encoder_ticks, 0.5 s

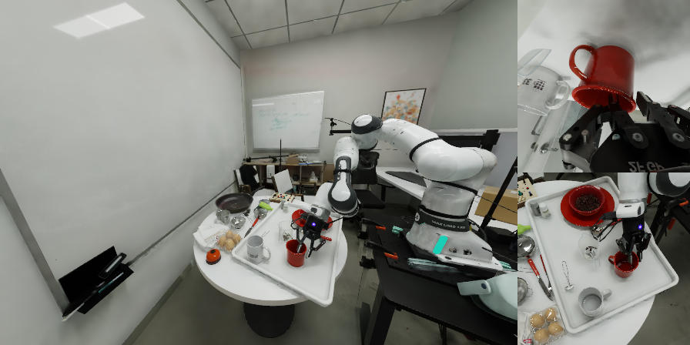R joints -45 61 48 -144 -1 196 -104, 454 221 72, 20 63 -75, -98 9 -19, 35. Camera 356 768 585, 48 -84 -26, -87 -49 -3
1532,2743,2599,408,2039,4275,863,35

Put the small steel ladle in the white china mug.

1493,2648,2653,367,2066,4229,909,34
